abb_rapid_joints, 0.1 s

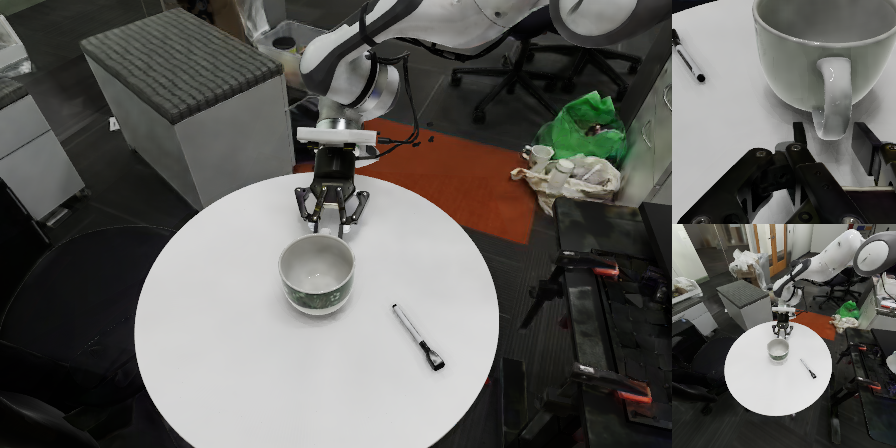R joints -31 65 7 -72 42 93 37, 606 -75 37, -11 88 -47, 99 11 -2, 40. Camera 468 417 610, 17 -67 -72, -97 -23 -2
MoveAbsJ [-30.6,65.0,7.0,-72.1,42.4,93.3,37.4], vmax, fine, tool0;
g_MoveTo 39.9;

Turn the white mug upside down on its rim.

MoveAbsJ [-29.8,64.6,7.5,-75.2,43.8,96.6,36.0], vmax, fine, tool0;
